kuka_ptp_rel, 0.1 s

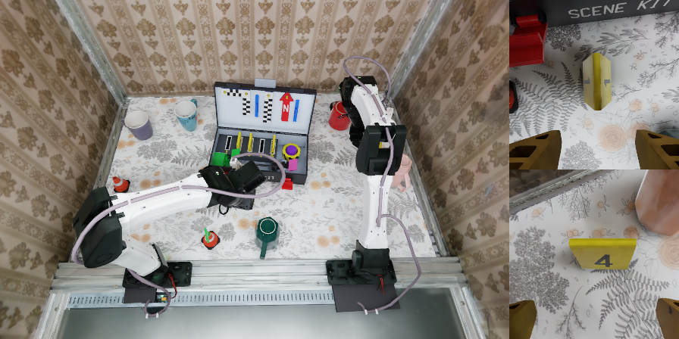R joints -3 140 130 -86 33 113, 450 -398 91, -10 -56 -83, -94 33 -11, 79. L joints -62 85 63 -50 -17 -43, 205 58 119, 39 -10 -92, -23 -97 0, 47. Camera -159 8 901, 51 0 -86, -1 -100 -1

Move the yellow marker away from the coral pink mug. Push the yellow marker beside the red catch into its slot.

R: PTP_REL {A1 -0.77, A2 1.24, A3 -0.02, A4 0.09, A5 -0.04, A6 -0.21}
R: GRIP(79.7)
L: PTP_REL {A1 0.36, A2 1.12, A3 -1.44, A4 2.62, A5 0.07, A6 0.32}
L: GRIP(47.0)
